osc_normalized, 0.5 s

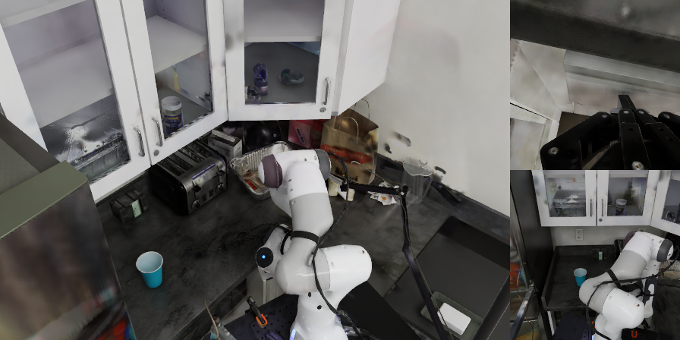R 365 -214 -90, 16 -56 -81, -90 -43 11, 0. Camera -559 563 1519, 63 -40 -66, -53 -85 0

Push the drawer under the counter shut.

[0.052, -0.135, -0.099, -0.085, -0.060, 0.018, 1.00]
